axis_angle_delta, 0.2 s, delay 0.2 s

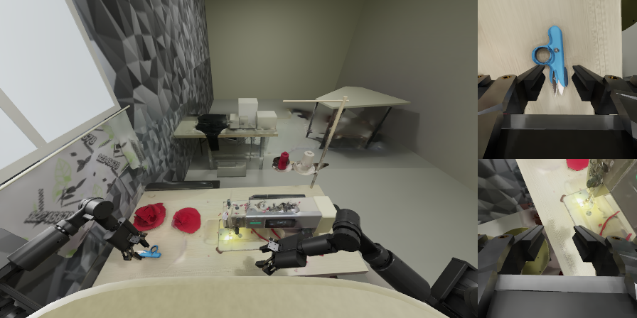R 378 -88 159, 20 54 -82, 93 -36 0, 45. L 450 456 38, -4 -21 -98, -99 17 1, 43. Base. Camera 112 -1 844, 80 0 -61, 0 -100 0

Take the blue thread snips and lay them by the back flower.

right position: 0.0 0.0 0.0; gripper: 4.6
left position: -1.4 0.1 7.0; rotation: -0.04 -0.91 0.42 0.3; gripper: 4.4
base: 0.0 0.0 0.0
